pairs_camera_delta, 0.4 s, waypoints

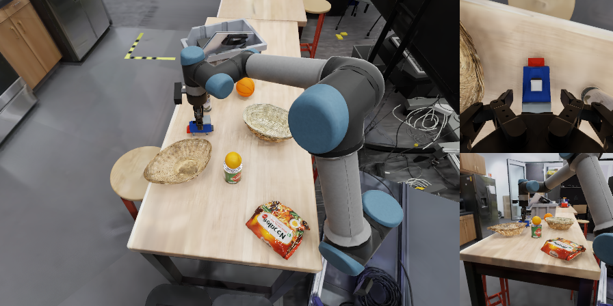R -120 -133 1007, -1 60 80, -11 -80 59, 80. Camera 788, 0 -60 -80

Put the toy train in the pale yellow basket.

position x=+0 y=+15 z=+20 rotation rx=-0.4 ry=+0.2 rz=-0.1 grip=+1
